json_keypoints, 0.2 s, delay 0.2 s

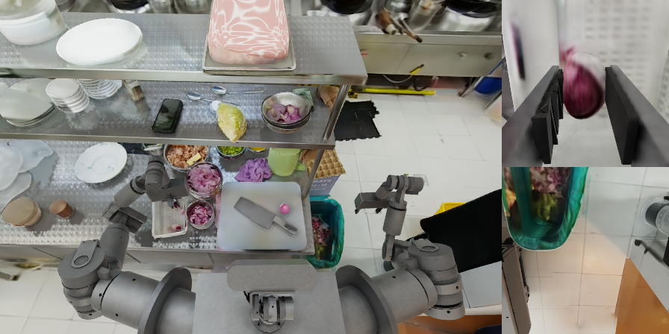R 415 -545 -23, 1 -5 -100, 1 -100 5, 96. L 408 378 85, -11 -2 -99, -19 98 0, 23. Camera -102 37 1184, 55 -1 -84, -1 -100 0
{"right": {"points": [413.9, -539.9, 97.2, 415.0, -487.6, -25.4, 415.6, -603.3, -20.0]}, "left": {"points": [420.5, 380.3, 204.4, 403.6, 399.5, 85.2, 411.6, 357.1, 85.1]}}

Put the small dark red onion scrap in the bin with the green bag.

{"left": {"points": [411.8, 387.6, 231.2, 405.9, 403.8, 110.8, 410.5, 364.1, 111.9]}}
